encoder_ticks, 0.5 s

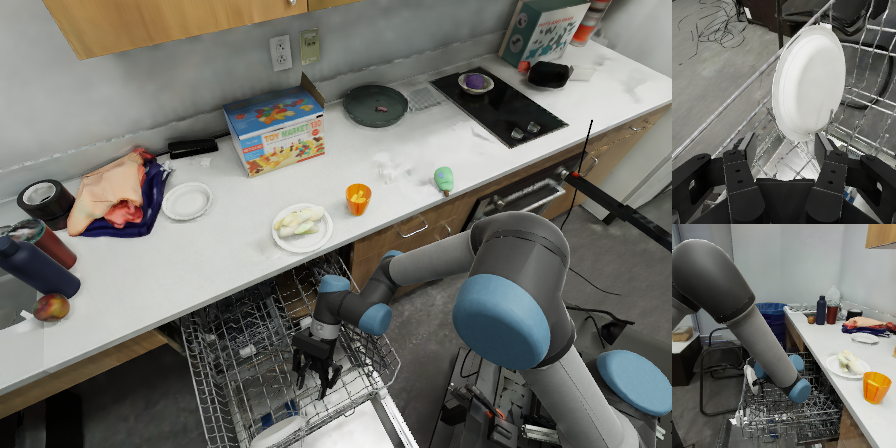R joints -186 -44 104 -131 -44 -101, 578 251 -149, -13 74 -65, 98 2 -18, 53. Camera 438 382 810, 27 -53 -80, -89 -45 0
-72,1543,3226,557,1552,903,53

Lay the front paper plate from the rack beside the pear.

-36,1603,3209,477,1564,954,53
